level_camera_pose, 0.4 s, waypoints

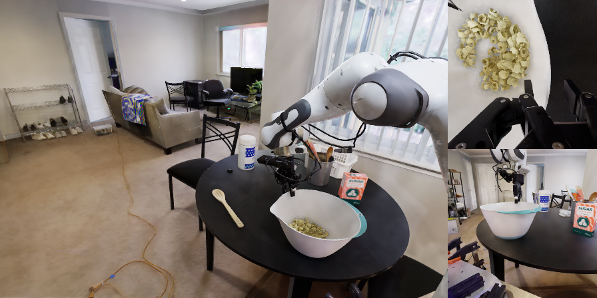R 282 550 770, 15 95 -27, -48 31 82, 39. Camera 706, 0 41 91, 100 -1 0
R571637443515595473452531582039

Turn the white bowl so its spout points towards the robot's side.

R571643441515596475452529583039
